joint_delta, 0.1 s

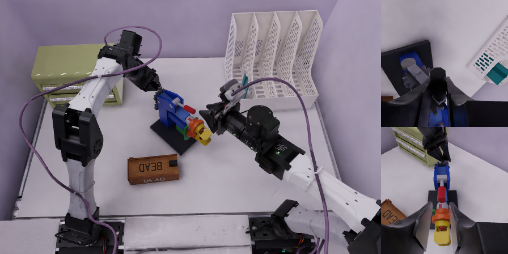R joints 40 58 46 6 -2 -1, 281 -60 291, 74 66 -11, 67 -74 1, 26. L joints -17 122 118 -57 9 -64, 473 101 167, 40 -29 -87, 60 -64 49, 18. Camera -165 16 952, 51 -4 -86, -4 -100 2

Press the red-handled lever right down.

R500500500500500500501 L524438415529513529493
